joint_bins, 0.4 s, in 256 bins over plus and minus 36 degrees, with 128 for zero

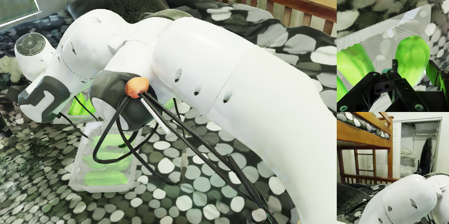R joints 65 69 -13 -60 -3 159 80, 498 736 83, 41 34 -85, 15 89 43, 45. Camera -250 176 724, 72 16 -67, 13 -99 -10

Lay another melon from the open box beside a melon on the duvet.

128 120 129 123 128 126 125 14
